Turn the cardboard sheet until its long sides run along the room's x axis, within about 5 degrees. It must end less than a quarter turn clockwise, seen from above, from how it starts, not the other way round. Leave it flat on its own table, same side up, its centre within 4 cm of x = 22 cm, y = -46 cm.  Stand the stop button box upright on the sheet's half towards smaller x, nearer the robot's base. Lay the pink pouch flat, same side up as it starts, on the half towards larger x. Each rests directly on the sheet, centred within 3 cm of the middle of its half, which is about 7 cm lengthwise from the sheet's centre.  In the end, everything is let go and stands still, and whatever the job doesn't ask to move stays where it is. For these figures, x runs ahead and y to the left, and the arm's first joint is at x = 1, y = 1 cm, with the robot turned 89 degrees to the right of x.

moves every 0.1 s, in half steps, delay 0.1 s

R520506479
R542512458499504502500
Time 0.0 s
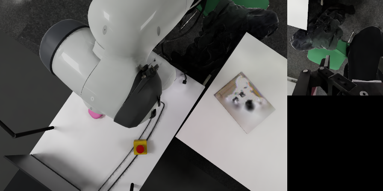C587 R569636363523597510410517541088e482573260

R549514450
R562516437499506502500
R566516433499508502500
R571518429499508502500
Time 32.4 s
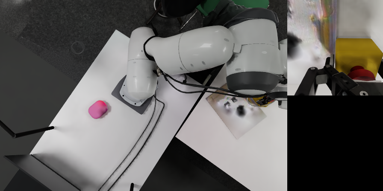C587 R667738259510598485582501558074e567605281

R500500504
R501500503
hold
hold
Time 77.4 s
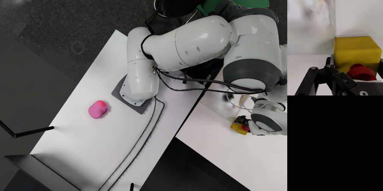C587 R634738221489598486580500440072e564599281

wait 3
R504480498
R509460494
R508430507500496500490
R506402520502494501490
R503412546501480503490
R499430567498468503490
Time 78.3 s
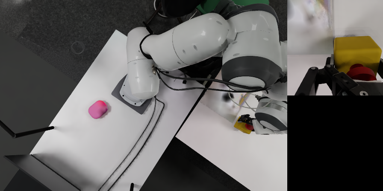C587 R637730225492599487581499442072e561596283

R493456566497466505490
R490476571497460505490
R494486571495454504490
R498490550496462502490
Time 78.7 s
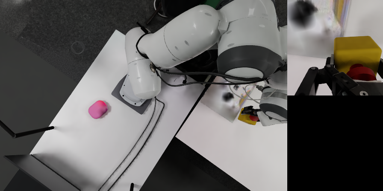C587 R637725238493599486591501458072e556591287

R503490553496460500490
R505488557496454500490
R509486566496448500490
R509486573497444498490
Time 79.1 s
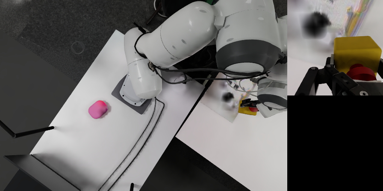C587 R638726249495599485598501478072e554589289

R511484574497442498490
R509486573495442497490
R510486572495442497490
R510486572497442498490
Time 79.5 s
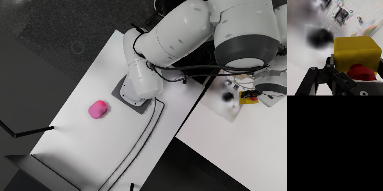C587 R639726263500599484600501507072e551587292

R511486570497442498490
R511486570497442498490
R513486571497442498490
R514488574495440497490
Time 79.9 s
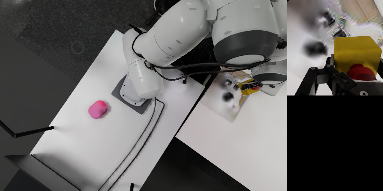C587 R640725277505599486594500535072e549585294

R515488575495440497490
R516490578495442497490
R512490549497458498490
R514490550497460498490
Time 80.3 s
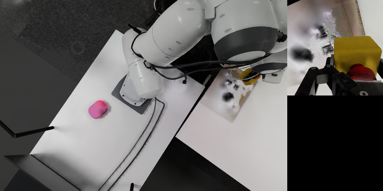C587 R641725290509599488582500557072e548585296

R516490554497458498490e497500517
R516490543495464497490e498502515
R518492555495464497490
R521492566497462498490
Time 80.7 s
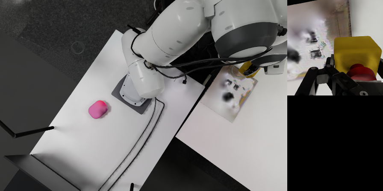C587 R642725300511599490569500573072e548585298

R522494565497464498490
R527512556497474498490
R529528541495484497490
R532542529495492497490
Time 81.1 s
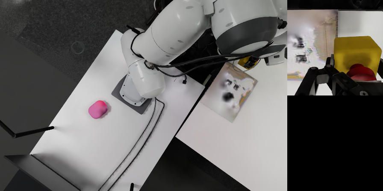C587 R641725312512599492558499582072e548586301

R534550521495494497490
R536546515495498497490
R536542506495500497490
R536536498495500497490
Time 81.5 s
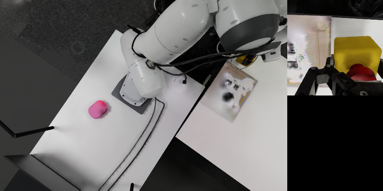C587 R641731315512599492555499583072e550588303

R534532495495502497490
R532530494495502497490
R532528494496502495490
R531528495496502495490
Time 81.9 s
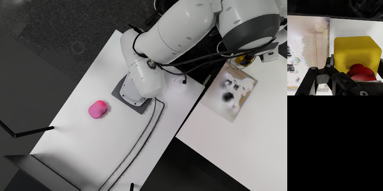C587 R641734315512599492555500583072e552590304

R531526495496502495490
R529522494495502497490
R529516494495502497490
R529512494495502497490
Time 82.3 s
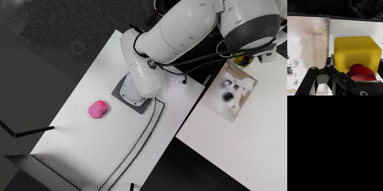C587 R641737316513599492555500584072e554592304

R529508494496502495490
R529508494496502495490
R526508492
R519508493
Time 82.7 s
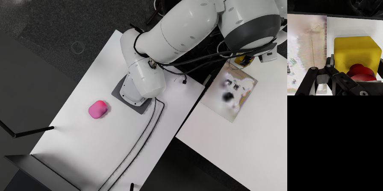C587 R644737316514599491555500583072e555593305

R511506493
R505502496500500500514
hold
R496500500
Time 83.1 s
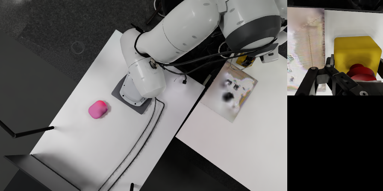C587 R646738315515598490556500583078e556594305

R494500499499500502495
R494502499499500502487
R494502499499500502488
R494502499
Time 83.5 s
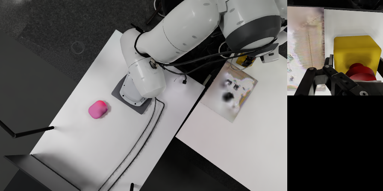C587 R646738315515598490556500583073e556594305

R494502499
R494502499
R494500499
R494500499
R496500500
R496500500
R496498500
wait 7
R489498487
R482498475
R478498468
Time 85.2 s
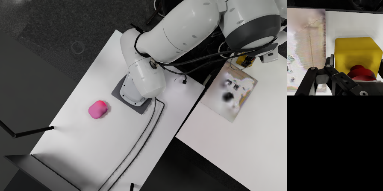C587 R644738314514599489556501583074e556594305

R480496467
R486494473
R491492476
R495492478505496496500
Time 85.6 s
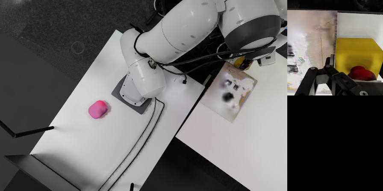C587 R641739310512599488557503582074e555593304

R495494478505496496500
R496494476505496496500
R498496480505496496500
R499496486503494495500
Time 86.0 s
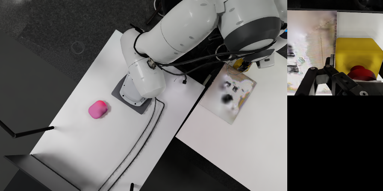C587 R640739307512599488558502581074e554592303

R501496491502494497500
R504496493502494497500
R504496493504494498500
R504496493504496498500
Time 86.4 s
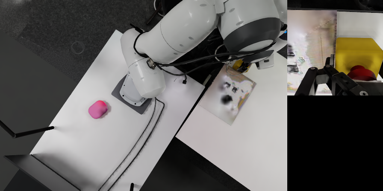C587 R640739307512599488558502582074e554592303

R504496493504496498500
R505496496504496498500
R503496499
R502496504
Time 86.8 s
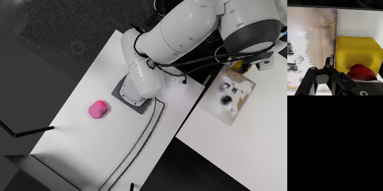C587 R640738305513599489556501583074e554591302

R501498505
R501498505
R501498505
R501500505
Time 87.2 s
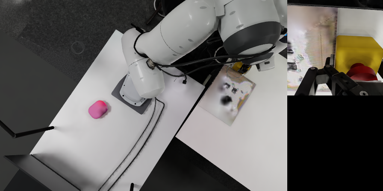C587 R640738305514599490556501583074e554591301

R501500505
hold
hold
hold
R502502501500502500460
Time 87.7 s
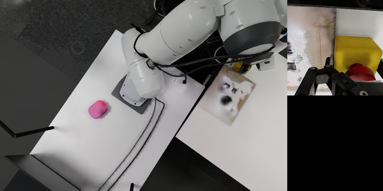C587 R640738306514599490556500583074e554591301

R502502501500502500460
R502502501500500500460
R500502500500500500460
R500502500500500500460
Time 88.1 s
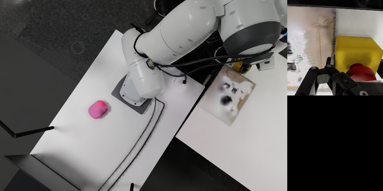C587 R640738306514599490556500583071e554590301

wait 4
R504482505
R506462509
R501432498
R494404487
R475410457
R456428429
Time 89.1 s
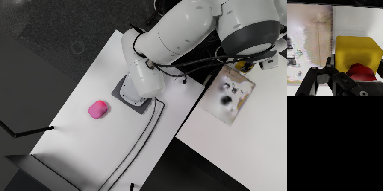C587 R642730306515598491556499583071e551588299

R443450409
R451470426
R453478427
R456482429
